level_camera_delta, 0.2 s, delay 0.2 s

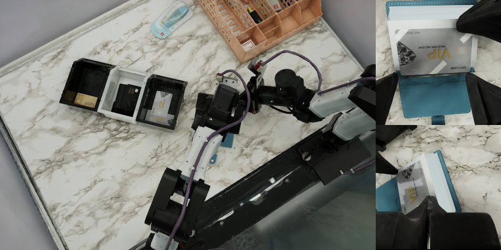R 152 1024 347, -89 38 23, 41 50 76, 0. L 100 1029 291, 18 85 50, 97 -7 -22, 87. Camera 1062, 0 97 25, 100 0 0

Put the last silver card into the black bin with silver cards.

R500500500500500500500 L505501500502506507501
